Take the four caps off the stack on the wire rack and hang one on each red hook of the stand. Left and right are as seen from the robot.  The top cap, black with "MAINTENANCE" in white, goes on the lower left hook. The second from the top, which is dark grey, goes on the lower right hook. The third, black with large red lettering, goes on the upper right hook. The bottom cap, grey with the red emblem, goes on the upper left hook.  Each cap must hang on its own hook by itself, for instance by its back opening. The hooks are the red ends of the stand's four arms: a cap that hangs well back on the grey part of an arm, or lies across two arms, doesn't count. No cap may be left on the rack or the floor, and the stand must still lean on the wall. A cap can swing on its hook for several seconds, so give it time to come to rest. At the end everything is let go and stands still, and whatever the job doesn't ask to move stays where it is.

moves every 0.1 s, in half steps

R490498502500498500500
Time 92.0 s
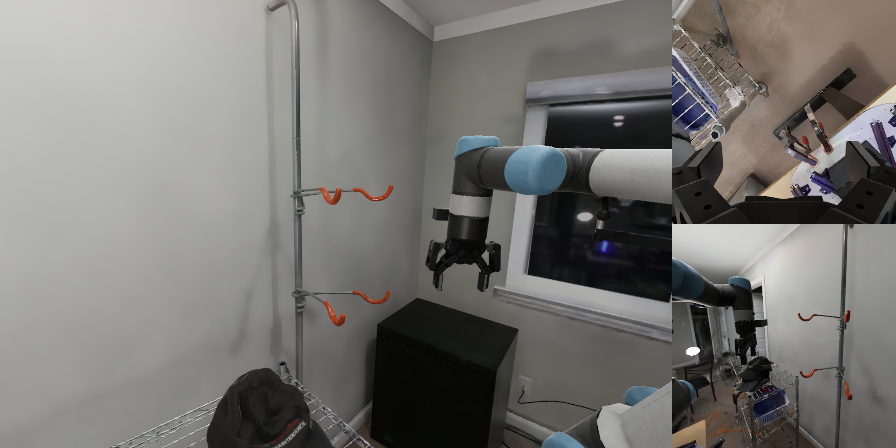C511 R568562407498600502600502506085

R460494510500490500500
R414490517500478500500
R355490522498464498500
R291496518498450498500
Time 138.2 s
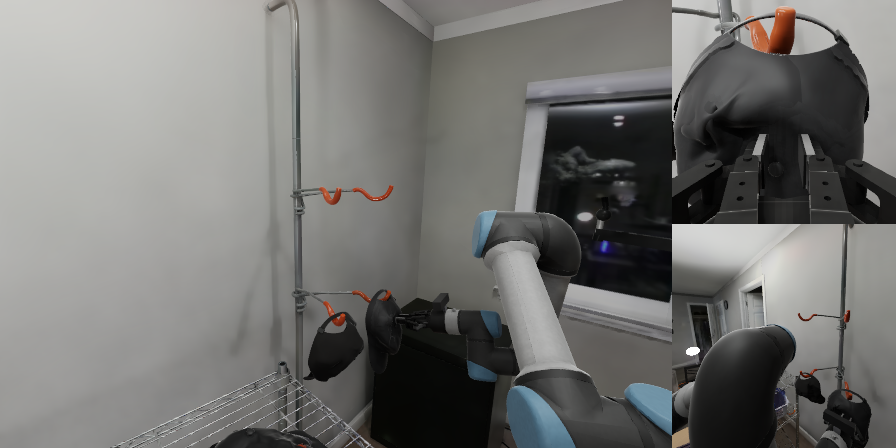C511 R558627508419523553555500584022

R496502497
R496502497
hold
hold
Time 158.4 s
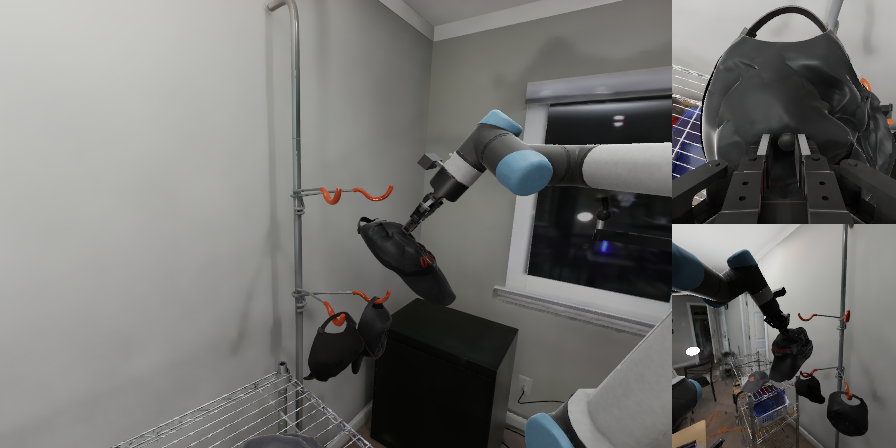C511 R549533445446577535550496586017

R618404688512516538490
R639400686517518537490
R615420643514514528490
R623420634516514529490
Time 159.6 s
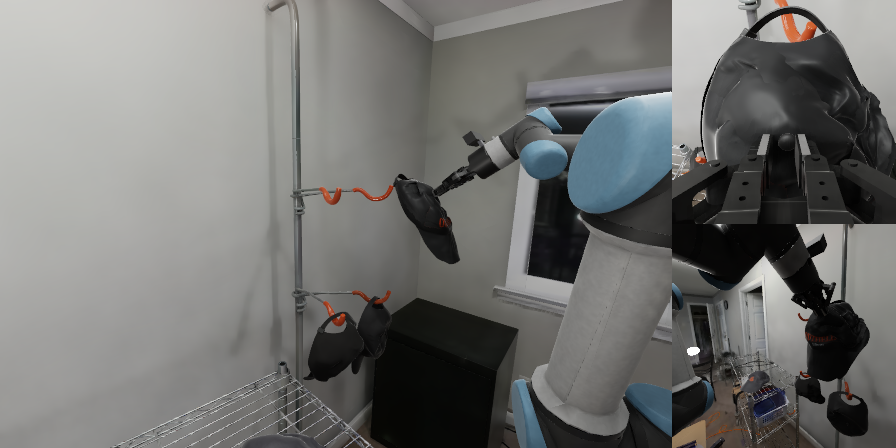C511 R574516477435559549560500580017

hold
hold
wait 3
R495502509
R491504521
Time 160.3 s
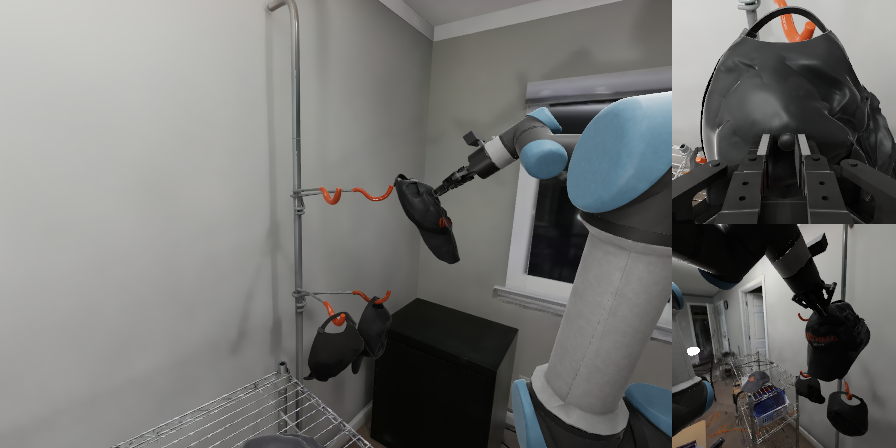C511 R574516477435559548560500580017

R487506532
R484506540
R481508544
R481508546
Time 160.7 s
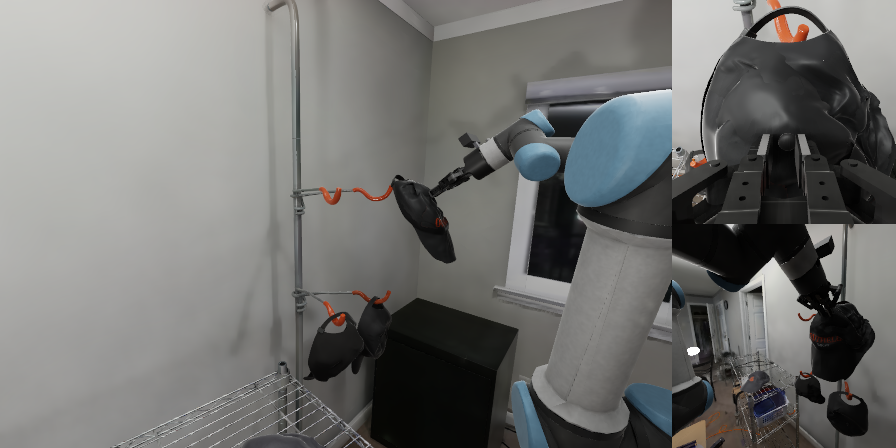C511 R573516482435559548560500580017

R481508546
R482506540
R482508538
R480512537
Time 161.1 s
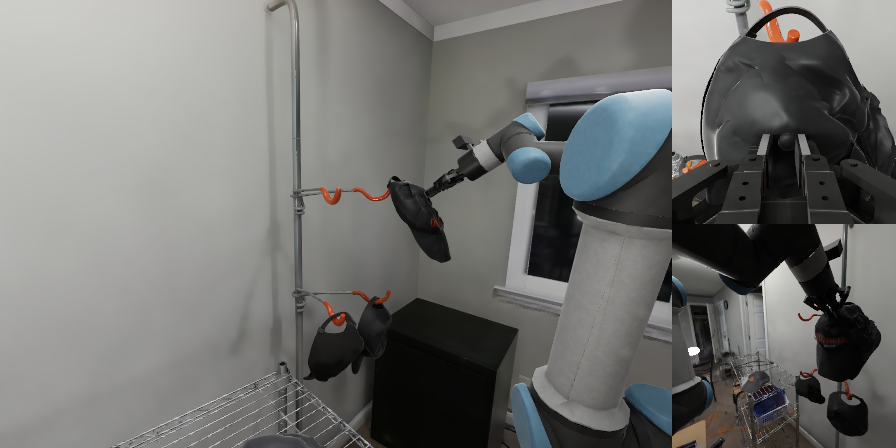C511 R571518487435559548560500580017

R480516539502500502490
R480516535
R482522527503500505490
R481528519505500505490
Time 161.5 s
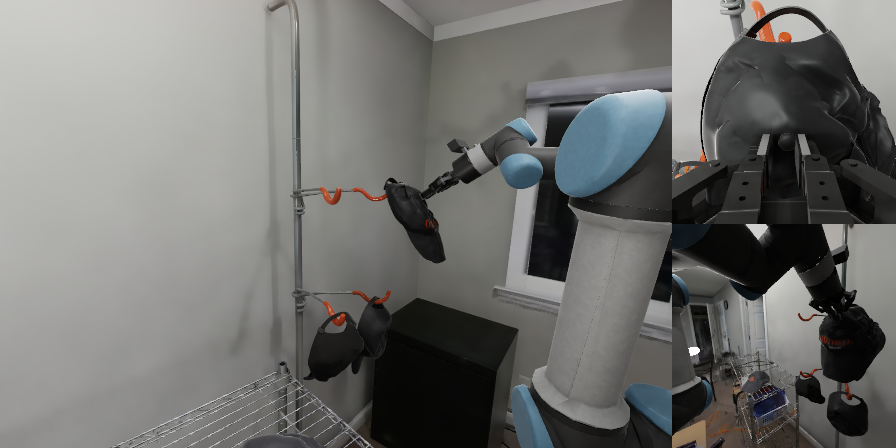C511 R569520491435558549560500580017

R482534513507500507490
R481540507507500509490
R481542505508500511490
R479542505508500511490
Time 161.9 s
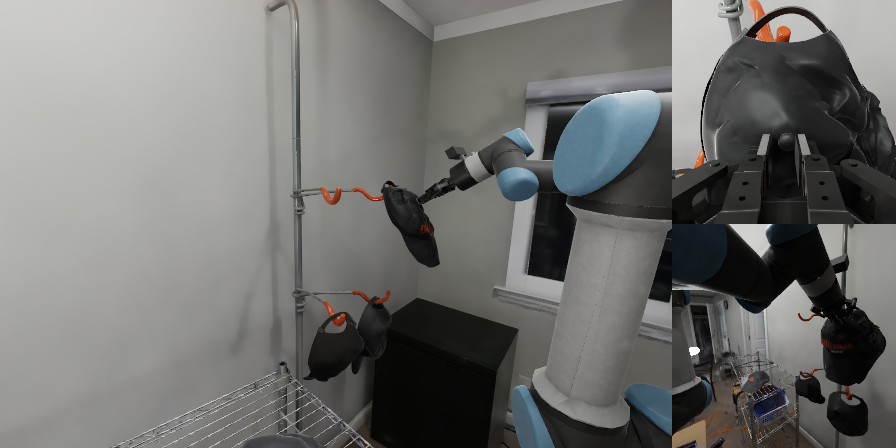C511 R567524493433554551560500580017

R483534503507498509490
R483532503508498511490
R483530503508498513490
R485528504510500514490
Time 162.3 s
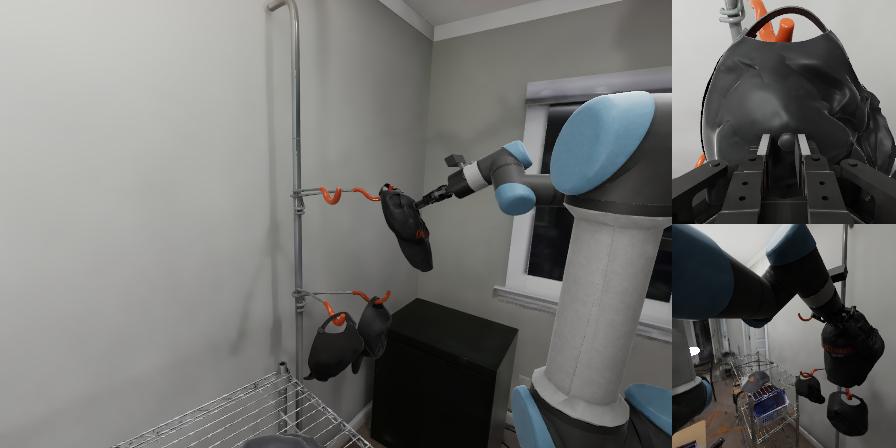C511 R565527493430549552560500580017

R485528504510500514490
R487526504510500514490
R489524504508500511490
R491522503508500511490
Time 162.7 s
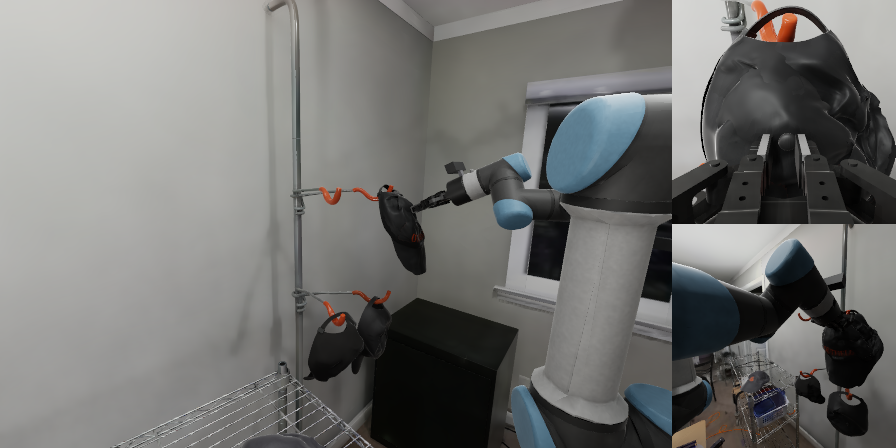C511 R563530494428543554560500580017

R491520503507500509490
R491520503507500509490
R493518503507500509490
R493518503505500509490
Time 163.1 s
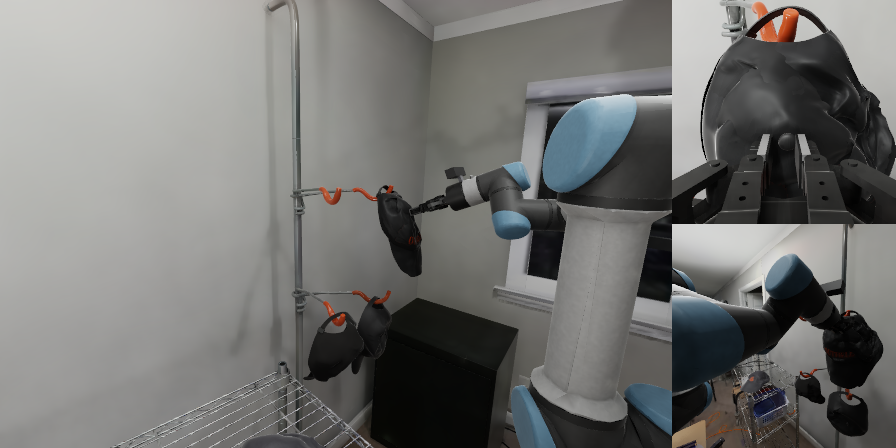C511 R562532494426539555560500580017

R493516503505500507490
R496514501505500507490
R496512501503500505490
R496512501503500505490
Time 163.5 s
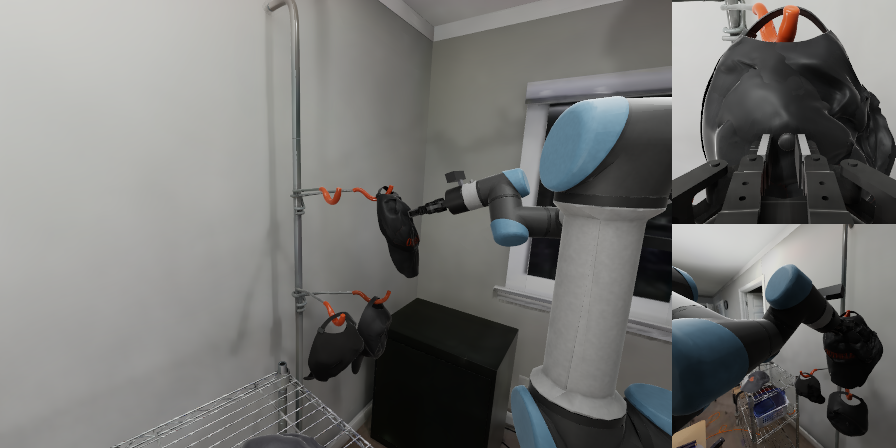C511 R562533495425536556560500580017

R496510501
R496510501503500505490
R496510499
R496510499503500505490
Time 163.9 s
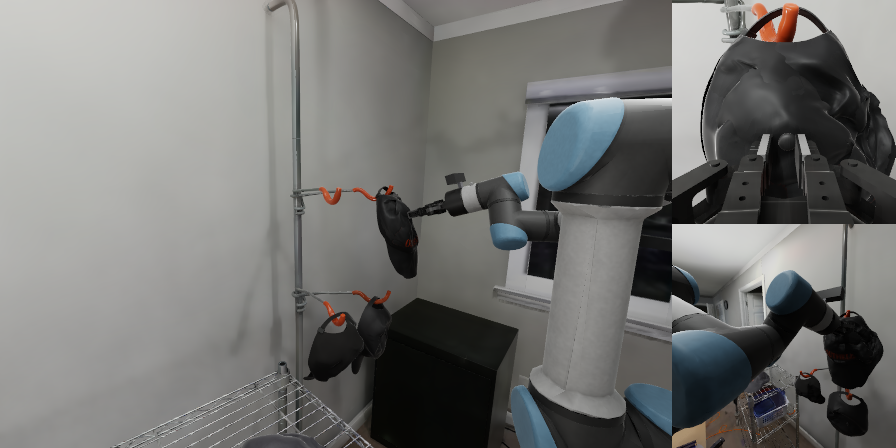C511 R561534495425534556560500580017

R496510499
R496510499503500505490
R496510499
R494510499503500505490
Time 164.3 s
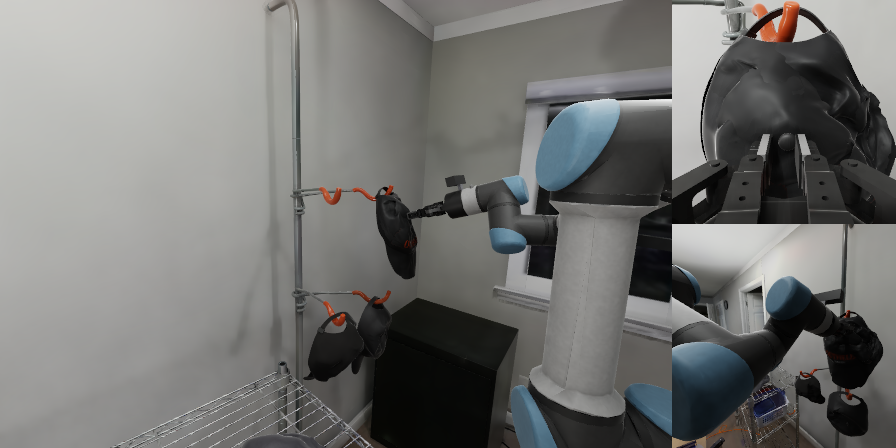C511 R561535495424532557560500580017

R494510501
R494510501503500505490
R496510499
R496508499
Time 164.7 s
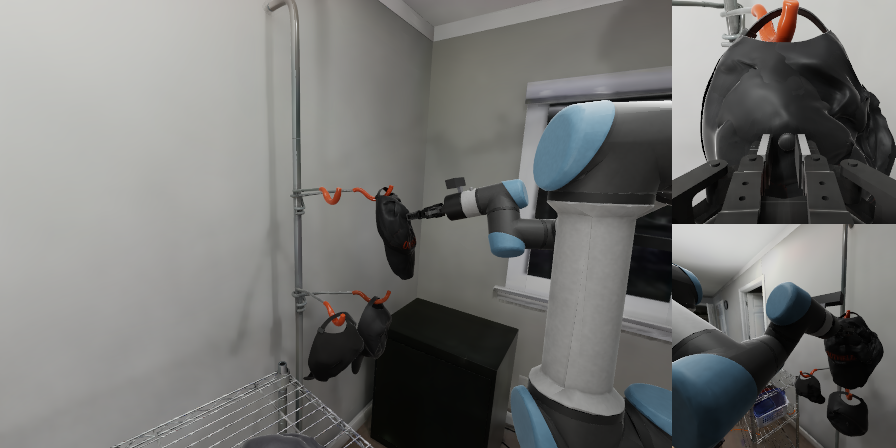C511 R561536496424530557560500580017

R496506497
R496504497
R498504498
R498502498
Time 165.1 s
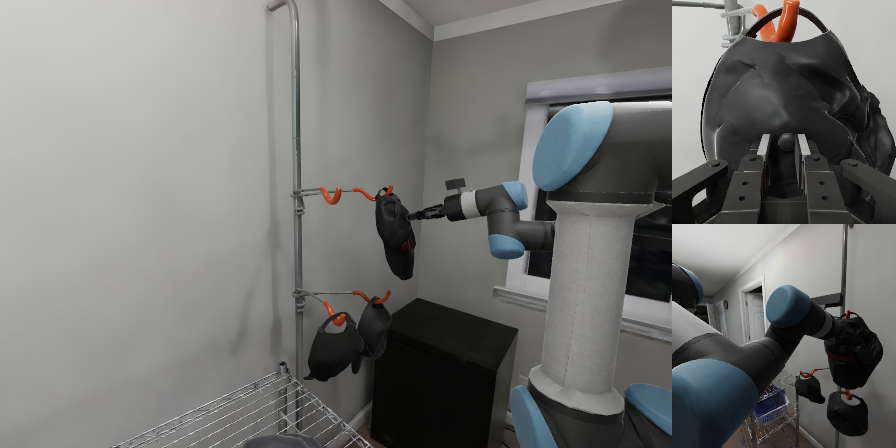C511 R560536495424529557560500580017

hold
hold
hold
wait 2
R500500498500500500540
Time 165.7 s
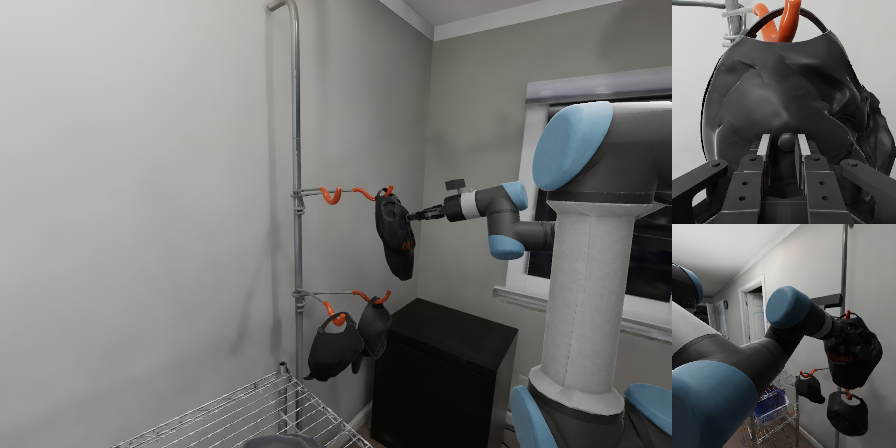C511 R560537495423529557560500580017

R502498498500500500540
R507494491496500497540
R512488486495500493540
R518482478490500488540
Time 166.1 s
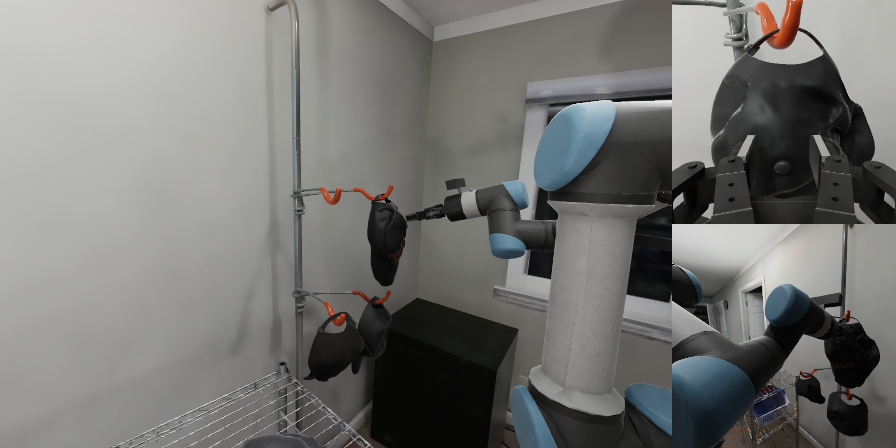C511 R560536495423530557560500580038

R520476475488500484540
R523472471487500480533
R525470469485500477528
R523472471487500480525
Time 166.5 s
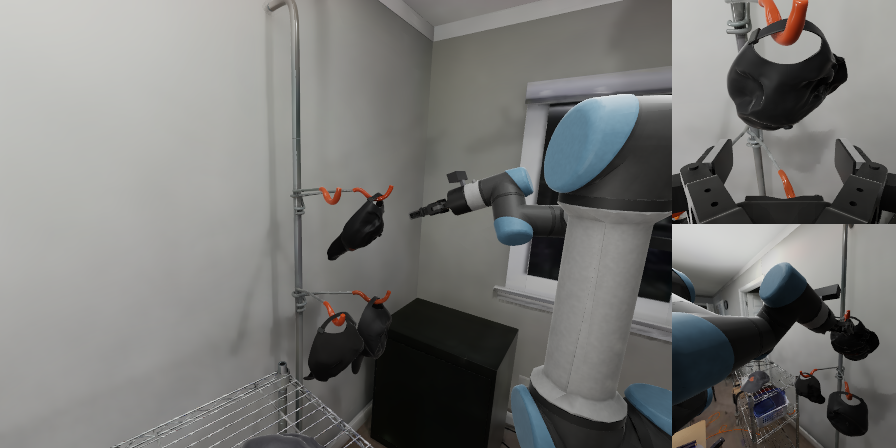C511 R563534491426539554559500580077

R523472471487500480513
R523470471487502480500
R523470469485502479500
R525468468485502479500
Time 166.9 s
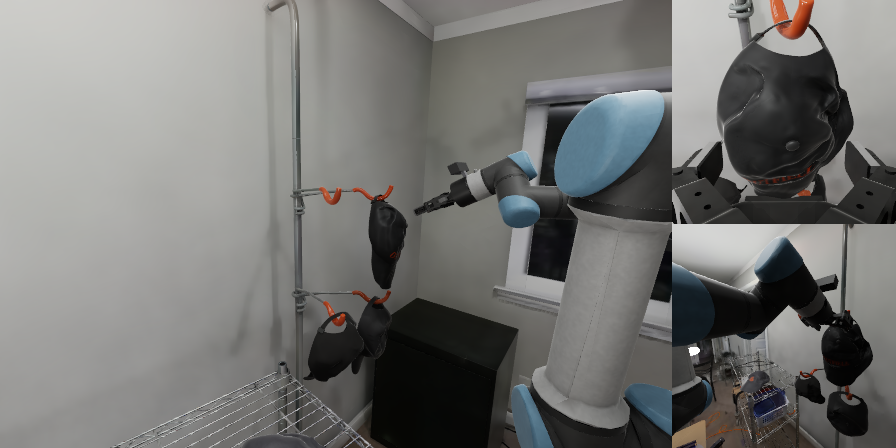C511 R565531488430549552560501580085

R523470471487500482500
R518476478492500487500
R512484488495500491500
R509488493
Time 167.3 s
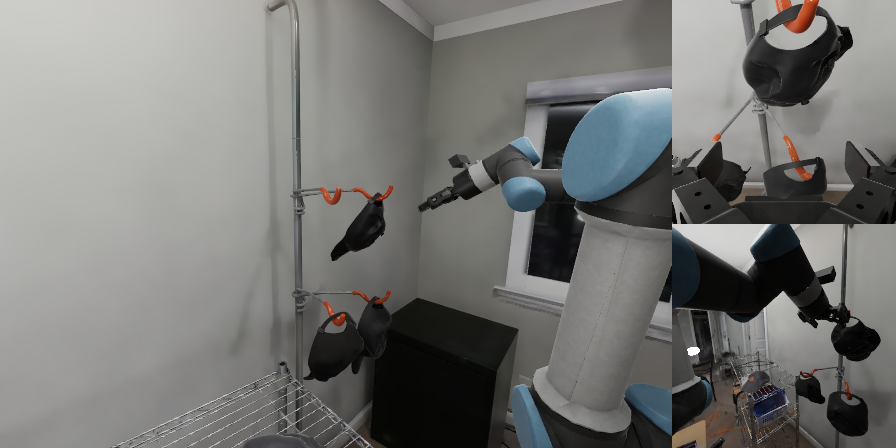C511 R567529485433555549559501580085

R506492499
R504494501
R504494501
R504494501
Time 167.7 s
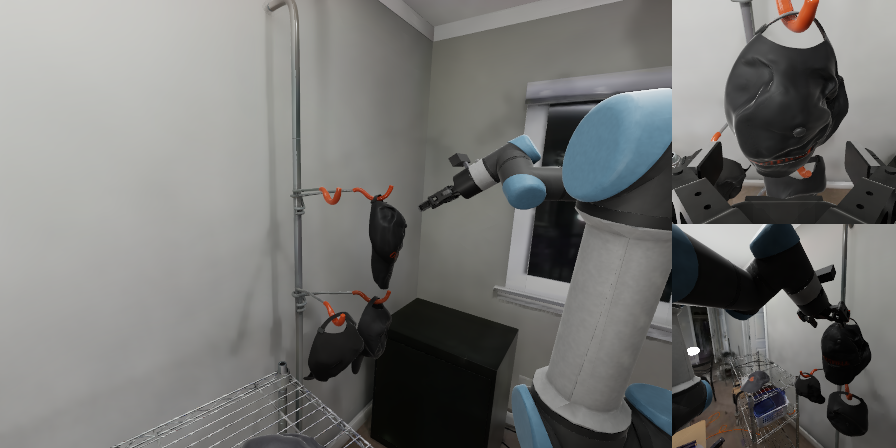C511 R567528484433556549559500580085

R504496501
hold
hold
hold
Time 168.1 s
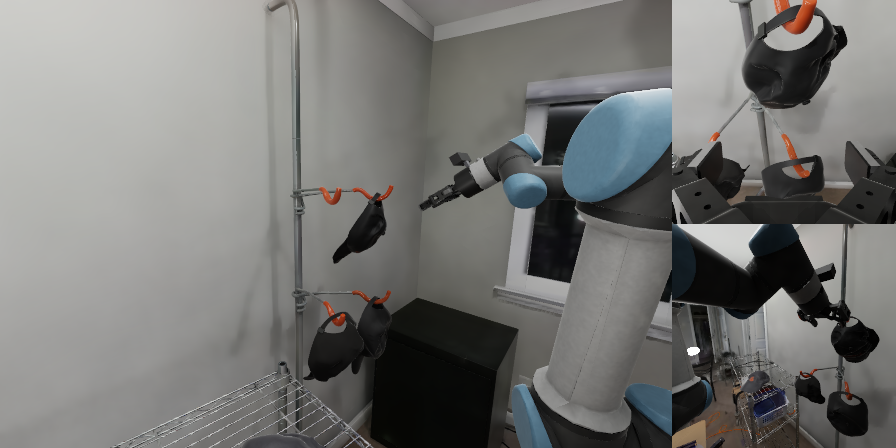C511 R568528484433556550560500580085

R481512491498496498500
R433538461491488493500
R367578417484474485500
R303620358475460478500
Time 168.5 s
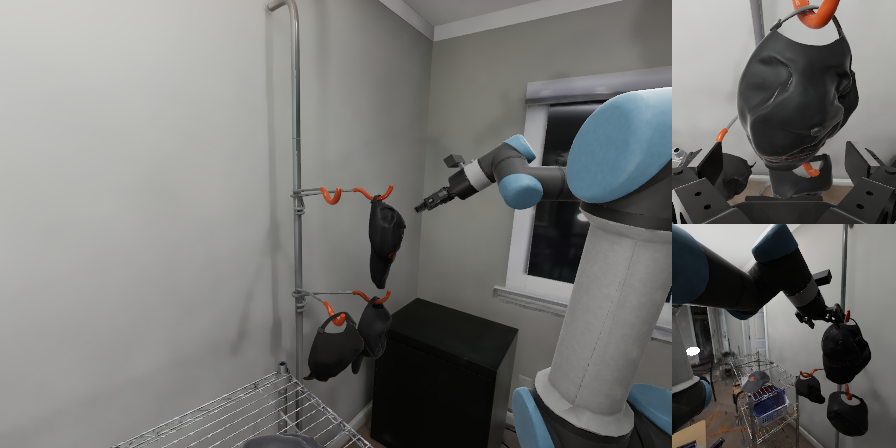C511 R561531481433559545556500583085

R328608372477466480500
R304632326474456472500
R357602364481466479500
R343622324478458472500
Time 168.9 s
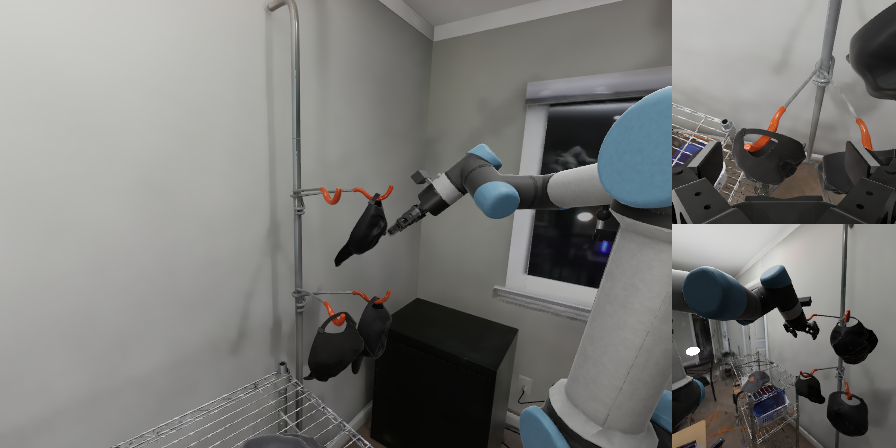C511 R539544463433569529542504591085

R384594361485468477500
R377608329484462473500
R387608318484462471500
R406598336488466474500
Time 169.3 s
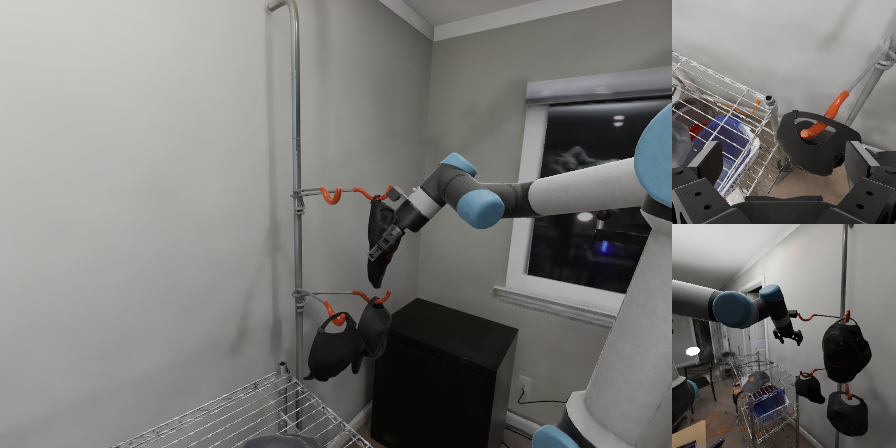C511 R525556444438577514529505596085

R434574376491474480500
R460550419494484487500
R479530454495490493500
R490520476497496495500
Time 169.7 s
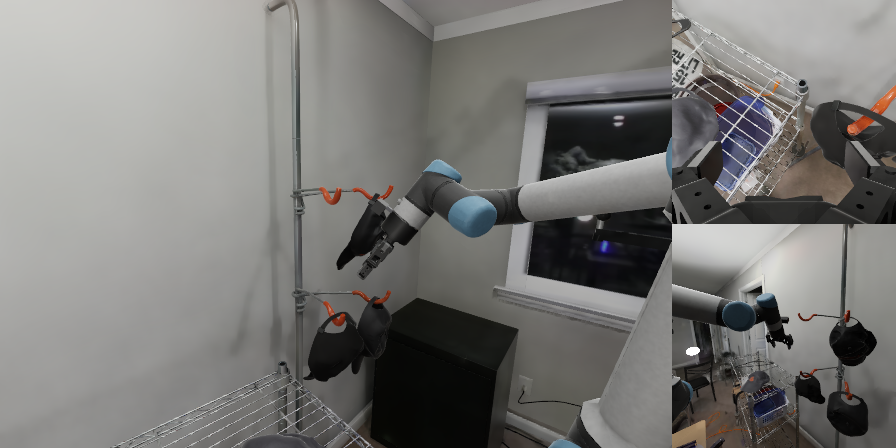C511 R519561433442581508521506597085

R494514487
R495512491
R497510495
R498508498
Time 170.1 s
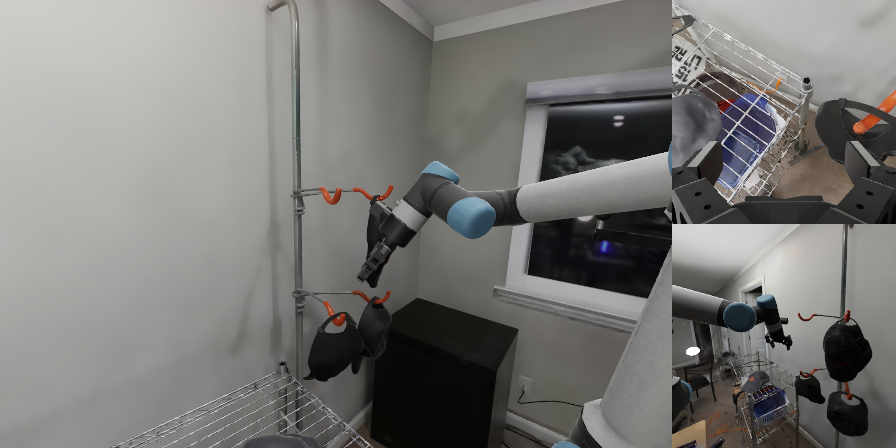C511 R518563431443582506521507598085

hold
hold
hold
R500496502
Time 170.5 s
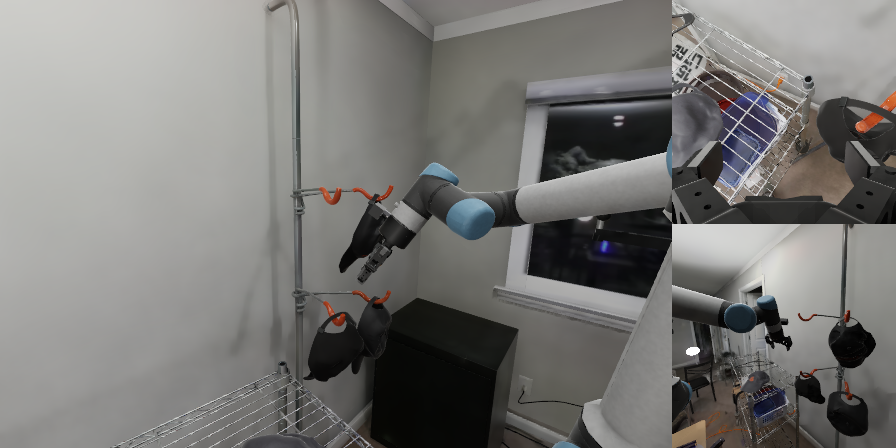C511 R518564431443582506521507598085

R500496502
R500496502
R500496502
hold
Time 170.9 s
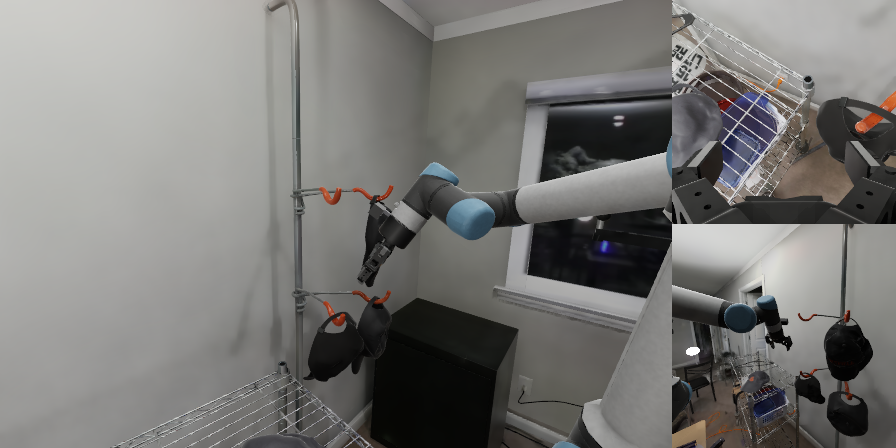C511 R518564431443582506521507598085

hold
hold
hold
R493504495498498498500
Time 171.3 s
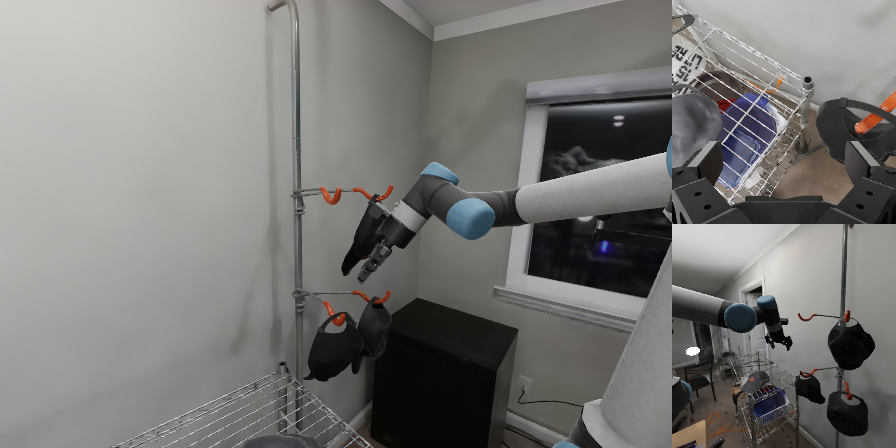C511 R518563431443582506521507598085

R469522479493496491500
R433548451487492480500
R392582416483488465500
R356612374481484453500
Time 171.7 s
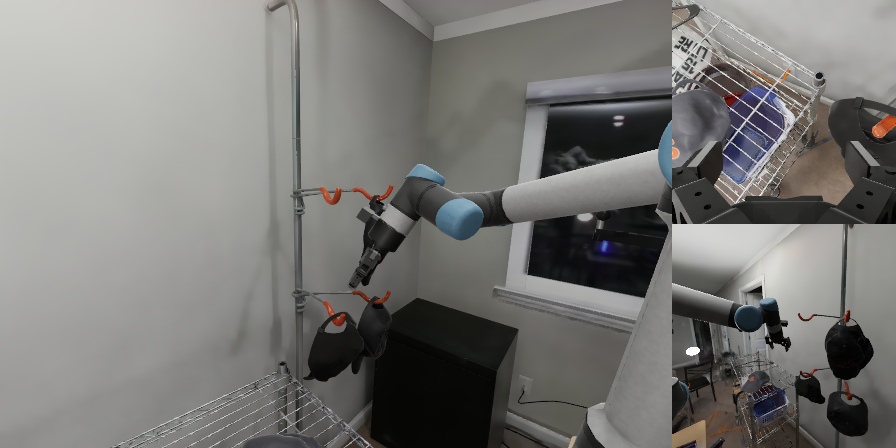C511 R511568427448586501519510598085

R330640334483480441500
R362616357487482451500
R358630330494480446500
R362638306503478444500
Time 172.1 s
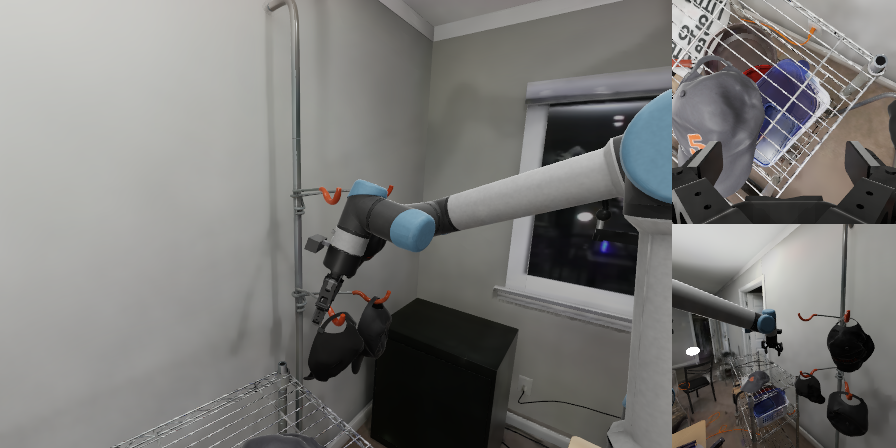C511 R493582409468595493514512598085

R393612342505482454500
R394620322509482453500
R407616318515482456500
R417612319516482460500
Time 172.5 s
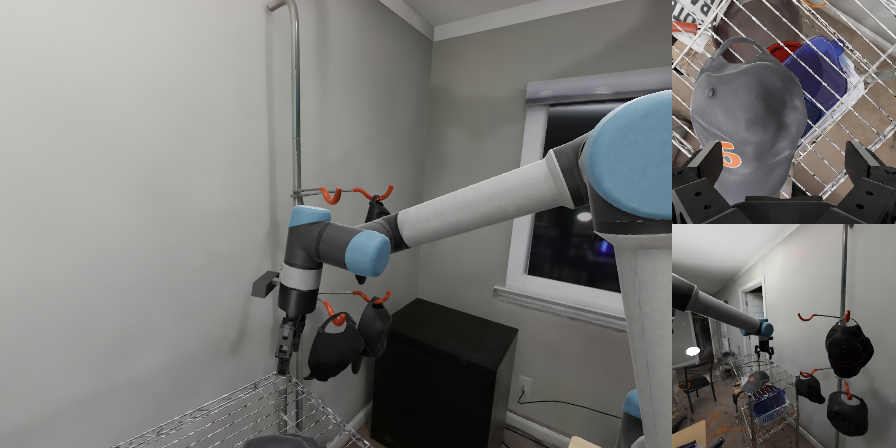C511 R479596388488599494508507599085

R437594346515484468500
R458566390512488478500
R478542432506492485500
R490524462503496492500
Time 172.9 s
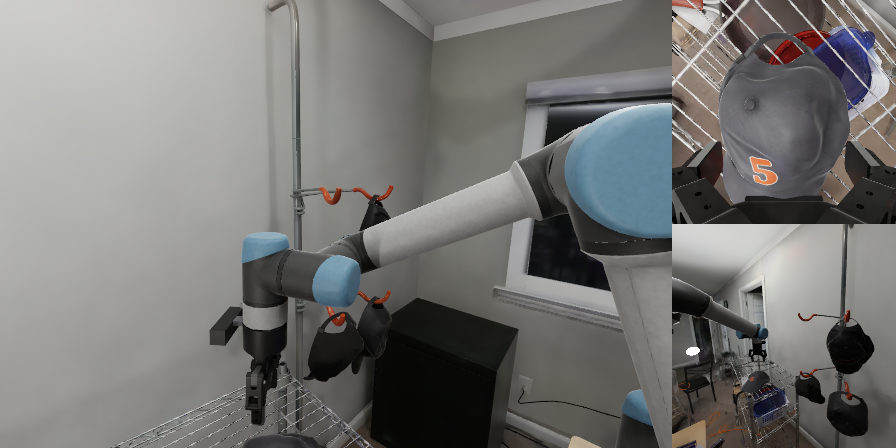C511 R473605374498600499503501600085

R497514479
R500508490
R501506494
R501506496
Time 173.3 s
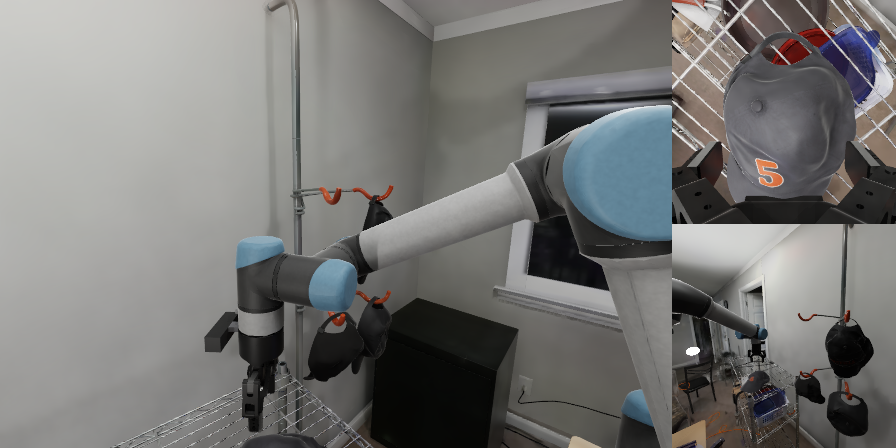C511 R472606372499600500503500600085

R502504498
hold
hold
hold
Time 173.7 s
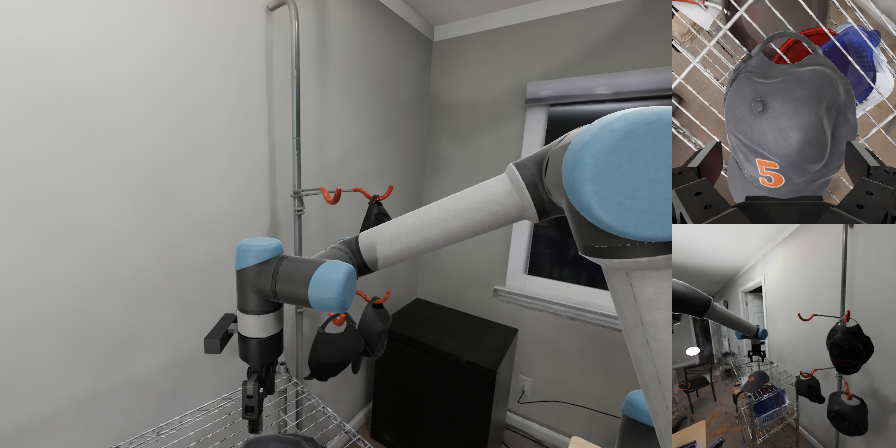C511 R472606372500600500503500600085

hold
hold
hold
hold
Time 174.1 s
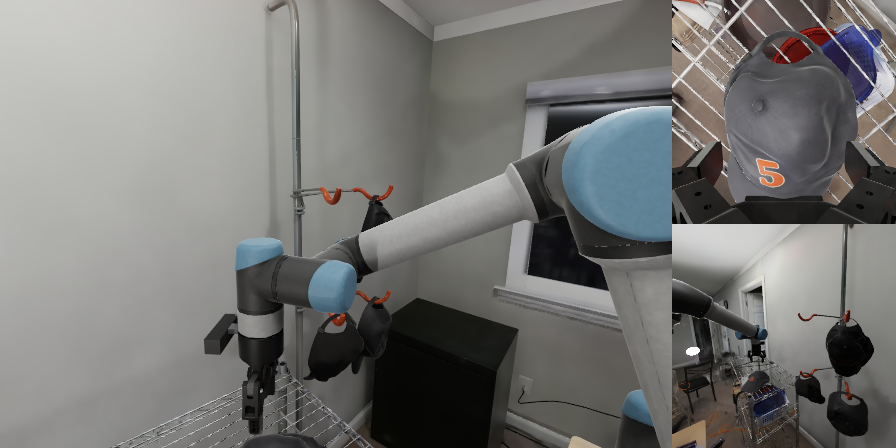C511 R473606372500600500502500600085

hold
hold
R500510502500502500475
R502522502500502500475
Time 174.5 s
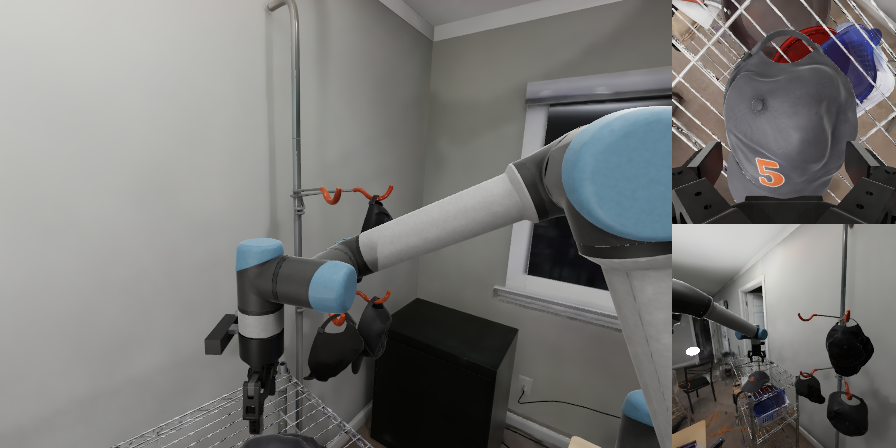C511 R473607372500600500503500600085

R504532503500504500475
R503542505
R505546505500504500485
R503538505
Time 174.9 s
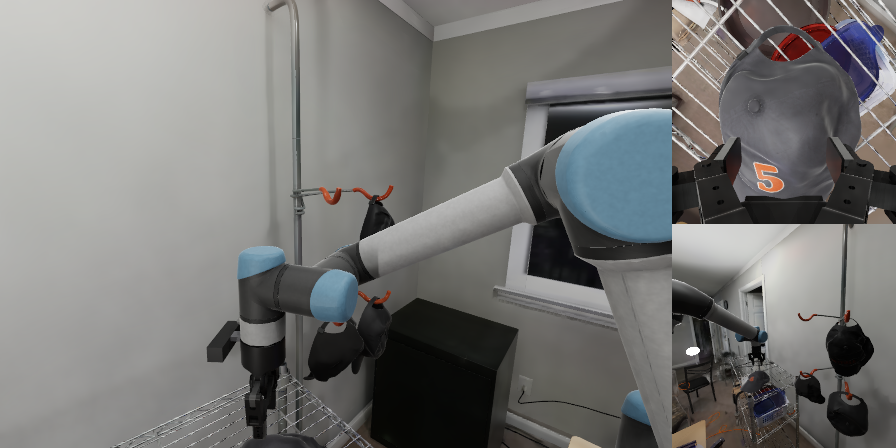C511 R473611372500600500504500600060

R503538505
R502536502498504500500
R502536502
R502534502
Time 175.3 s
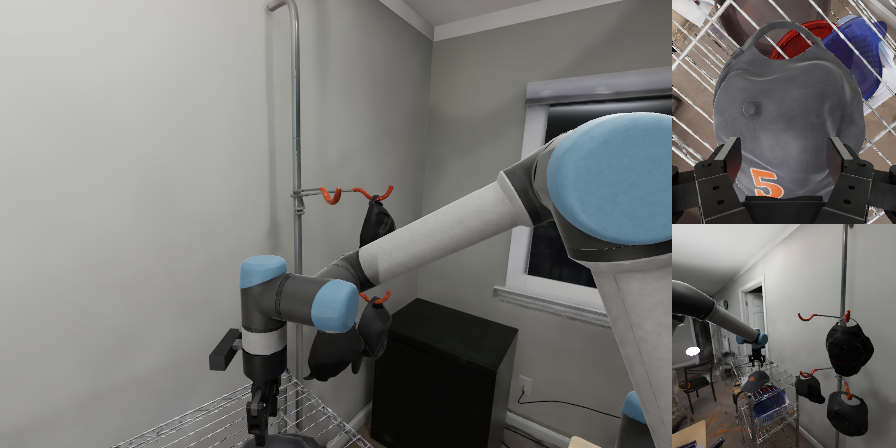C511 R474615373500600499505501600060

R502534502
R502530502
R500528502
R500526502
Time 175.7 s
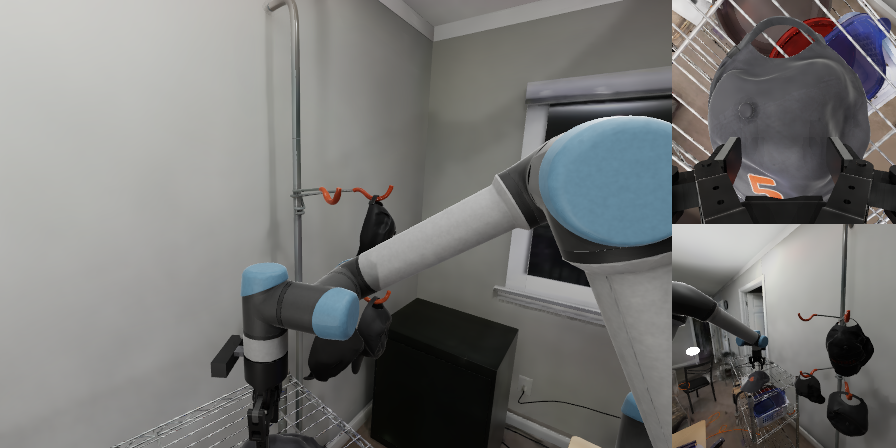C511 R474618373500600499506501600060

R500524502
R500522500
R498520500
R498518500
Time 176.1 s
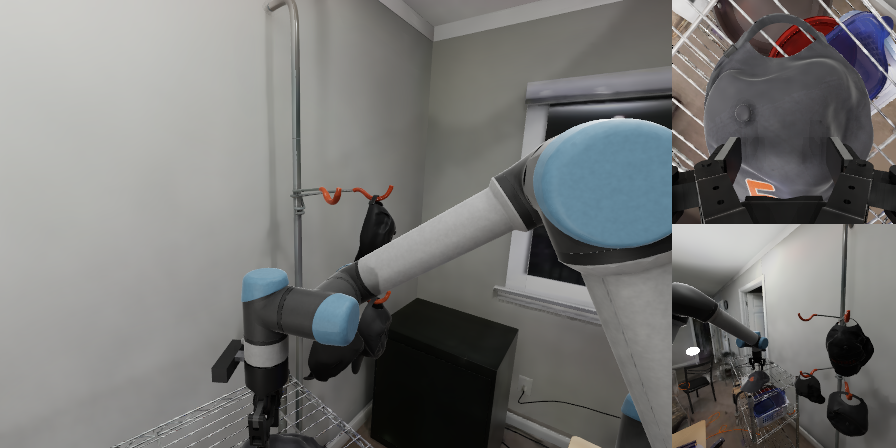C511 R474620373500600499506501600060

R498518500
R498516500
R498514500
R498514500
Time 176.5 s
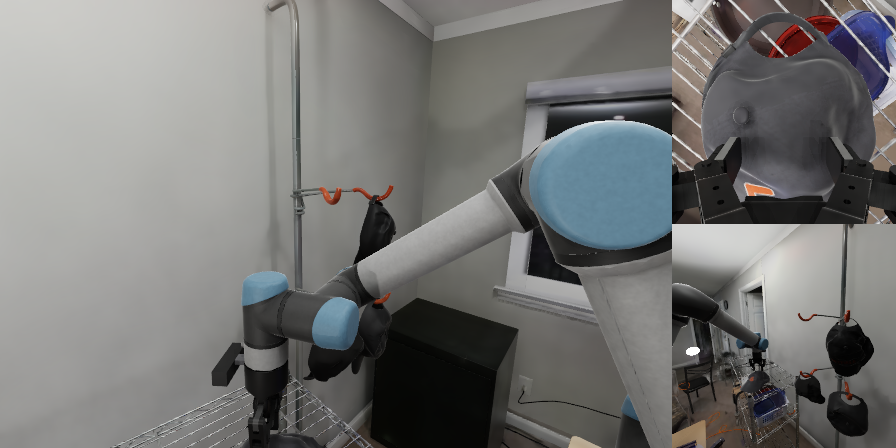C511 R474622373500600499506501600060

R498512500
R498512500
R498512500
R498512500
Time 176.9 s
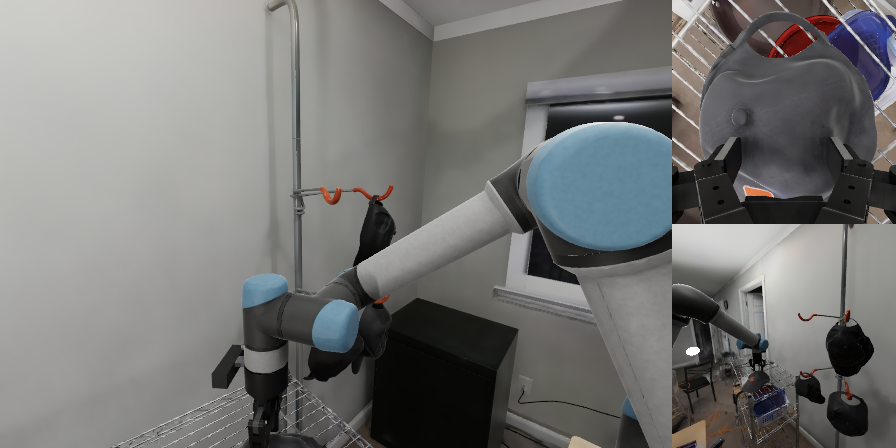C511 R474623373500600499506501600060

R500512500
R500512500
R500512500
R498512500
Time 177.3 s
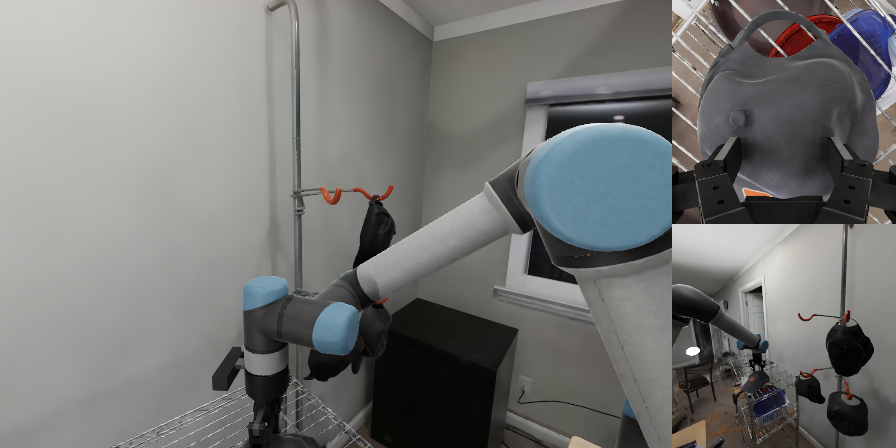C511 R474624373500600499506501600060

R498512500
R498510500
R498508500
R498506500
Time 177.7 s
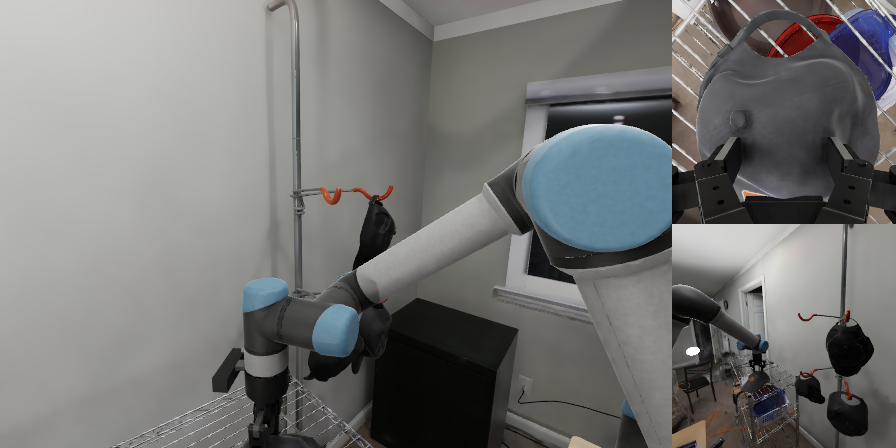C511 R474625373500600499506501600060

R498506500
R498504500
hold
hold
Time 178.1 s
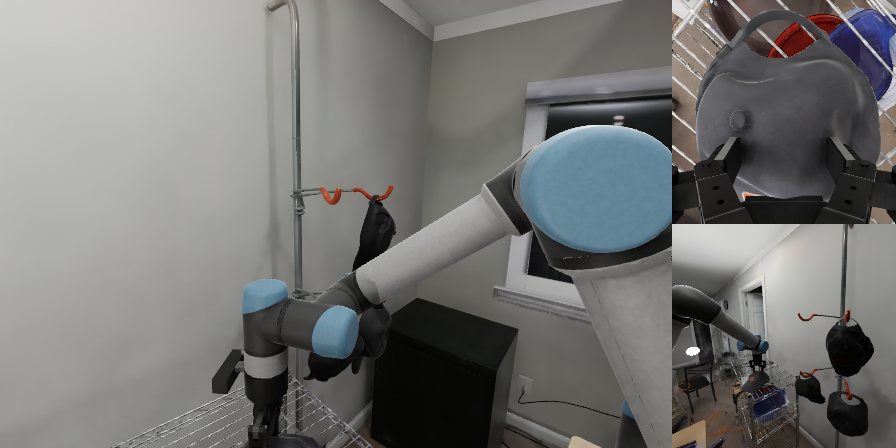C511 R474625373500600499506501600060

hold
hold
hold
R500498500500502500460
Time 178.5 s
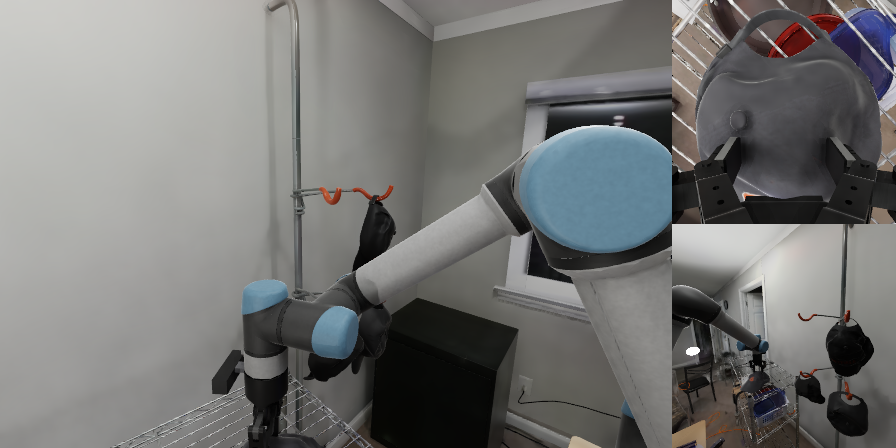C511 R474626373500600499506501600060

R500498500500502500460
R500498500500502500460
hold
R500498500500500500460
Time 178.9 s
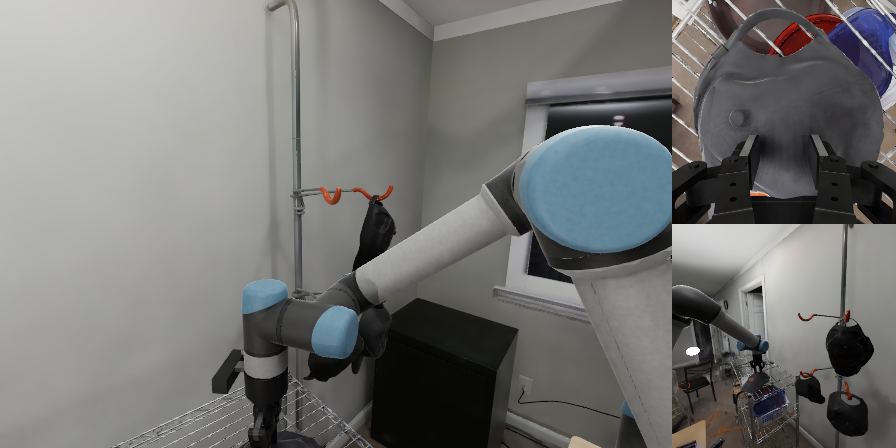C511 R474626373500600499507501600035

R500500498500500500465
R500500498500500500479
R500500500500500500480
R500500500500500500481
